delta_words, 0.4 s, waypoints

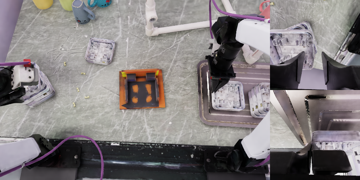R 268 666 242, -2 97 -24, 100 0 -7, 2. L -378 581 200, 36 93 10, 25 1 -97, 46. Camera 706, -2 94 34, 100 2 0

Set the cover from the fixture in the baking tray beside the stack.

R right 1 down 13 tipaway 1 close 2 L right 0 tipaway 0 open 1
